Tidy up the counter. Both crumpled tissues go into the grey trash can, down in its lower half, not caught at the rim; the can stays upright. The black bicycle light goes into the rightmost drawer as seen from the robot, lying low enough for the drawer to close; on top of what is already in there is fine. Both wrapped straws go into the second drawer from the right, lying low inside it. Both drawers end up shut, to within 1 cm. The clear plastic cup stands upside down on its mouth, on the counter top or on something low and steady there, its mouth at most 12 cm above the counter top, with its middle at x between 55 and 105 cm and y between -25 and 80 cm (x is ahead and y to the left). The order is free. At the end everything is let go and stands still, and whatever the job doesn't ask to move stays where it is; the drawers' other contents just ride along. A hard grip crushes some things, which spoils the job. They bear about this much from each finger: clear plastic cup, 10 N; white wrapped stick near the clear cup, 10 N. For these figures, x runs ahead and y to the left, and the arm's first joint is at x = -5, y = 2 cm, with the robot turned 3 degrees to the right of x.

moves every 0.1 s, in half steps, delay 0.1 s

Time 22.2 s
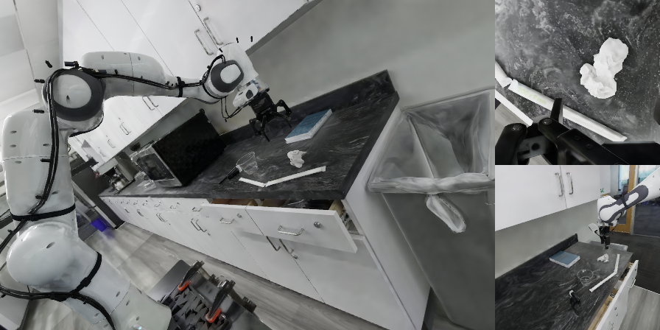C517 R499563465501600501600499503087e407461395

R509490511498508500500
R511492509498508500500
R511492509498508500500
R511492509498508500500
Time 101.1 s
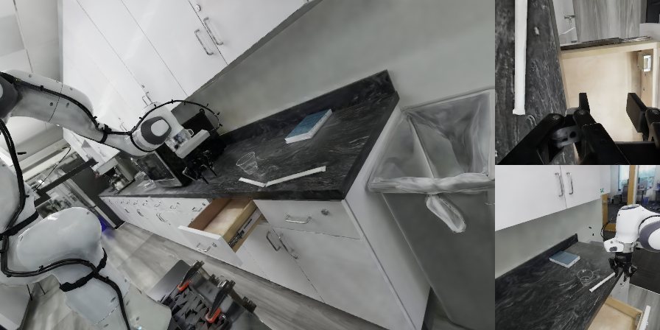C517 R419566470503600504421505439042e371438377

R581502507492508505500
R581500509492508505500
R581500509492508505500
R581500509494508505500
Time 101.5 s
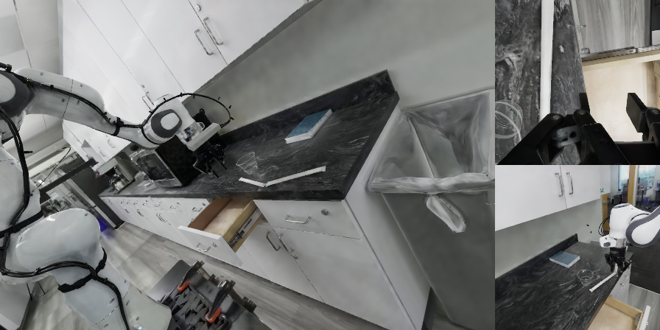C517 R431566471502600503418504442042e374440383

R559500506494506505500
R555500504494506503500
R549498503494506505500
R547496503494506505500
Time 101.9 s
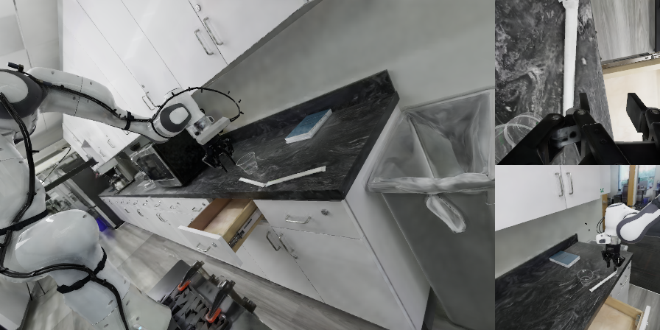C517 R440566473502600503416503445042e376443388

R534496500494504505500
R532496499494504505500
R526498497494502505500
R526496497494502505500
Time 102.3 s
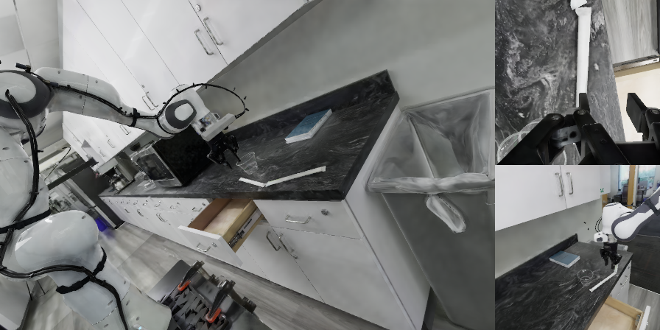C517 R446566474502600502415503447042e378445391

R524496497496502504500
R524496497496502504500
R524496495496502504500
R522496496496504504500
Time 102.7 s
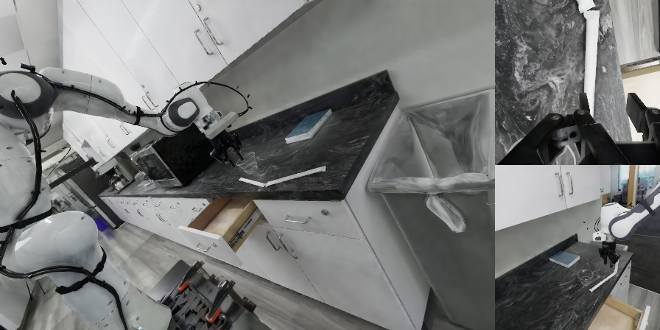C517 R449566475502600502415502448042e379446393

R517496494494502505500
R511496493494502505500
R505494493
R503494494
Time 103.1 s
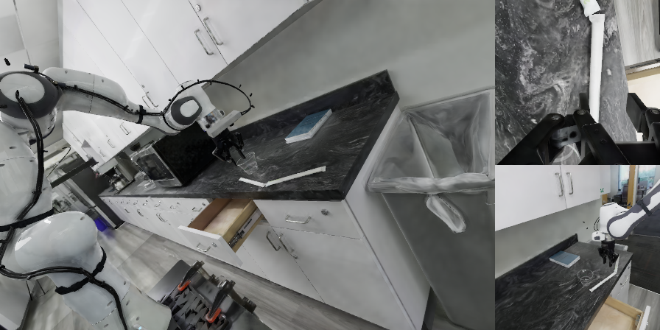C517 R451567475501600501414502449042e380447394

R501494492
R501494492
R503494494
R502496496
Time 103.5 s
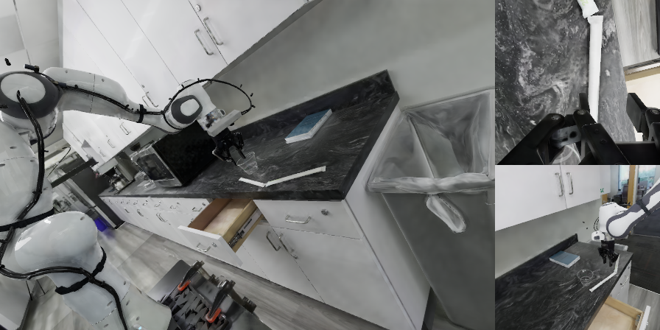C517 R451566475500600500414500449042e380447394

hold
hold
hold
hold
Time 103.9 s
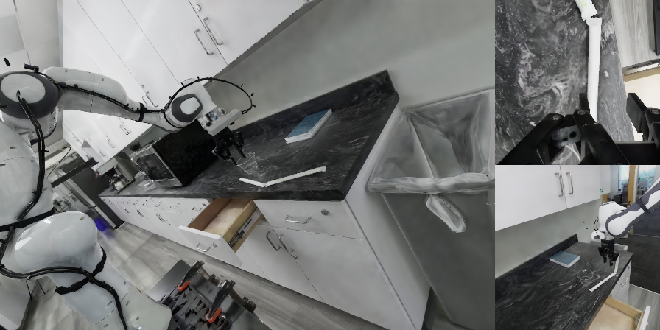C517 R452566474500600499414499449042e380447395

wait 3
R493518513502500500488
R485536526502498500488
R481554532502498498490
R484568538
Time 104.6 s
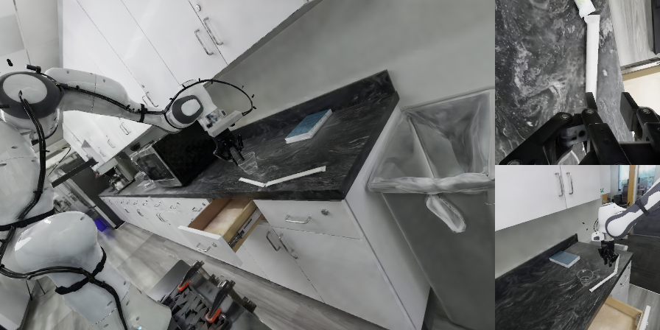C517 R450568475498600499414498449030e381448396

R491576531
R499580524
R504578518
R505572514
